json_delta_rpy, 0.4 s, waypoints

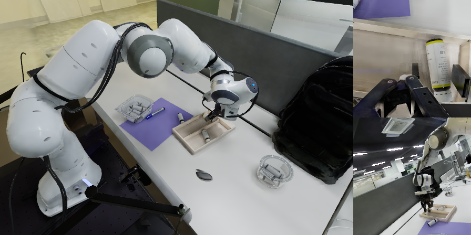R 664 -76 32, -2 50 -87, 100 4 0, 40. Camera 43 -510 753, 47 54 -70, 75 -66 0

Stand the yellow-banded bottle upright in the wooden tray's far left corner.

{"arm": {"position": {"x": 3.0, "y": 4.9, "z": -13.9}, "rotation": {"roll": 0.3, "pitch": -0.2, "yaw": -0.1}, "grip": 0.48}}
